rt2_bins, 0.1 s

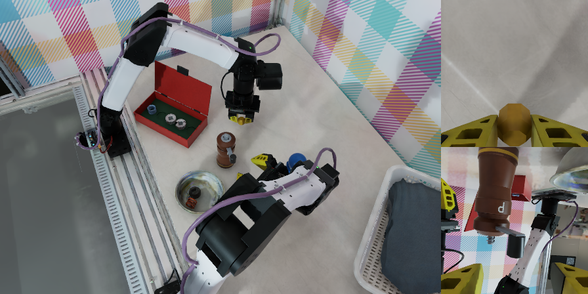R 287 -58 129, -31 88 -37, -92 -38 -13, 49. L 376 147 50, 1 -1 -100, 83 -56 2, 22. Camera 46 -413 865, 23 50 -83, 91 -42 0

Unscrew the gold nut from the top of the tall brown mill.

0 123 122 126 122 116 134 119 128 128 129 128 128 128 212
